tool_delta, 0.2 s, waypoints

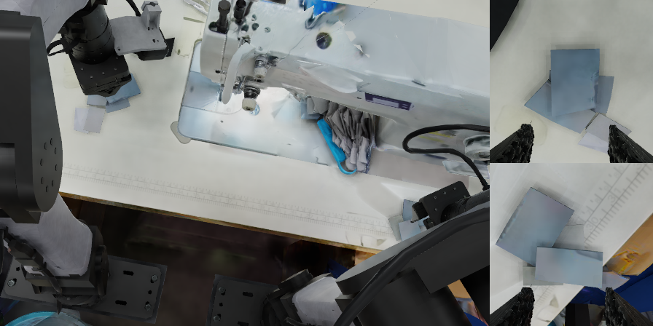R 351 657 96, -1 100 -1, 40 0 -92, 49. L -135 654 322, 0 100 0, 40 0 -92, 52. Camera 708, 11 95 28, 99 -12 0

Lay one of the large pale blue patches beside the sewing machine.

R498503497501503476499 L500504521501500499499
